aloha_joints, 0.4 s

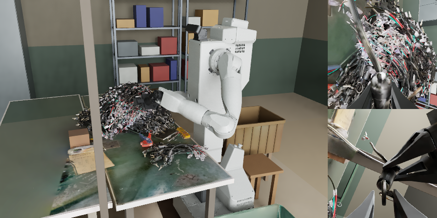R joints 23 -10 19 130 114 4 16, 457 -44 248, 94 34 -2, -13 41 90, 23. L joints 28 44 -44 -120 136 18 -45, 507 -11 258, 38 -76 -53, 5 -56 83, 23. Camera 956 1706 881, -32 -88 -34, -94 34 0
[0.492, 0.760, -0.769, -2.102, 2.379, 0.317, -0.783, 0.26, 0.402, -0.179, 0.340, 2.274, 1.986, 0.073, 0.273, 0.26]

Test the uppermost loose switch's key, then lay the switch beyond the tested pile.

[0.492, 0.760, -0.769, -2.102, 2.379, 0.317, -0.783, 0.00, 0.401, -0.175, 0.343, 2.273, 1.985, 0.073, 0.283, 0.06]
